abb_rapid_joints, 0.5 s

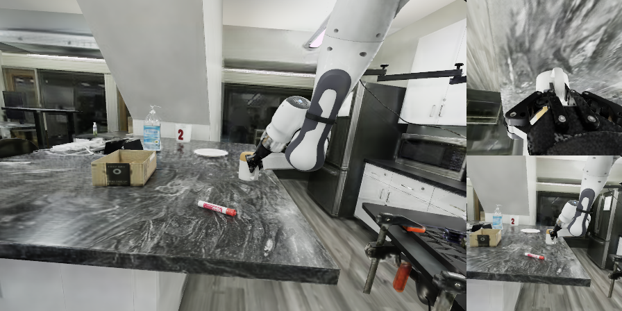R joints 17 51 -40 -125 5 197 46, 582 -318 65, 36 -53 -77, 83 56 0, 18. Camera 503 422 273, 22 -95 -21, -97 -24 8
MoveAbsJ [17.0,50.8,-40.3,-125.4,4.9,196.6,46.5], vmax, fine, tool0;
g_MoveTo 17.5;

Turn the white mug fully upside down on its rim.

MoveAbsJ [17.0,52.3,-40.2,-124.6,5.7,196.9,46.6], vmax, fine, tool0;
g_MoveTo 44.8;
